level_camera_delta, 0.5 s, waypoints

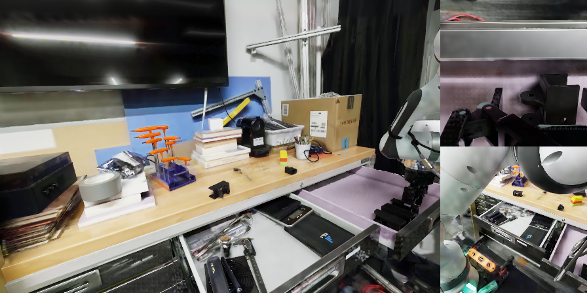R 724 449 621, 0 100 -1, -89 -1 -45, 83. Camera 657, -2 23 97, 100 7 0

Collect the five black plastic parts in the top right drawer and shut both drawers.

R504421510518496488499
